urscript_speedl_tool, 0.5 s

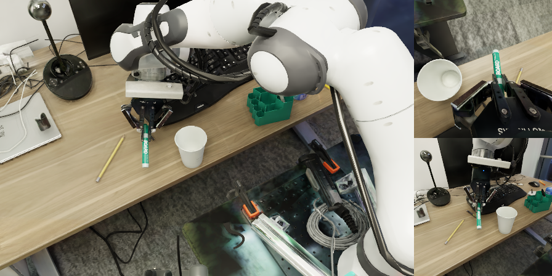R -175 911 680, -12 88 -46, -97 -20 -12, 16. Camera 1048, -1 80 59, 100 1 0

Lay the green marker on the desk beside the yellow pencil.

speedl(in_tool([-0.048, 0.013, 0.085, -0.20, 0.25, 0.65]), a=5)
rq_move(255)
